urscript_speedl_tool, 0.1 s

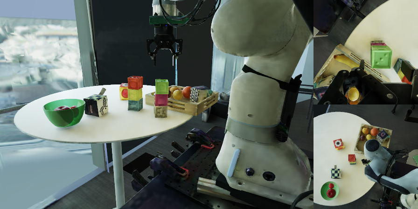R 29 93 813, 0 100 -1, -100 0 -3, 71. Camera 325, 0 31 95, 100 0 0

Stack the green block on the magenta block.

halt
